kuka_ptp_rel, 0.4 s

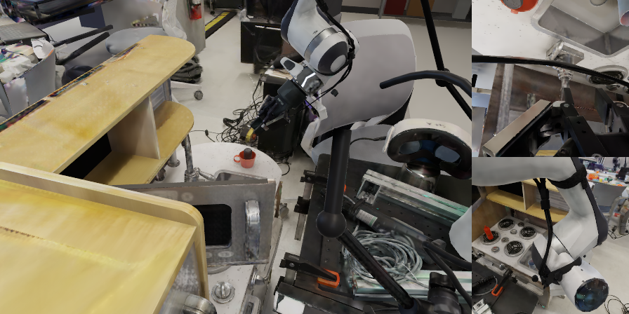R joints -15 37 -23 -120 92 126 -145, 537 -256 192, 59 40 -70, -57 82 -1, 30. Camera 315 546 698, 27 -76 -59, -94 -34 0

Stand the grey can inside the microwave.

PTP_REL {A1 -2.58, A2 5.68, A3 0.33, A4 5.25, A5 4.12, A6 -0.02, A7 0.66}
GRIP(40.9)
